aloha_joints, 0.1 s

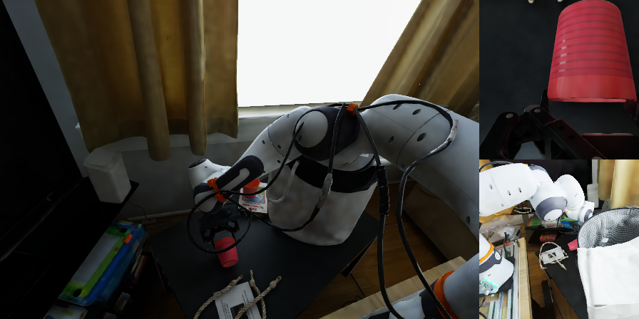R joints 11 89 30 -66 -41 118 48, 451 301 43, -37 -23 -90, -7 97 -22, 77. Camera -39 409 859, 75 -22 -62, -23 -97 6
[0.191, 1.549, 0.525, -1.159, -0.715, 2.068, 0.839, 0.87]

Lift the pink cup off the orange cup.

[0.231, 1.568, 0.492, -1.108, -0.664, 2.056, 0.800, 0.51]
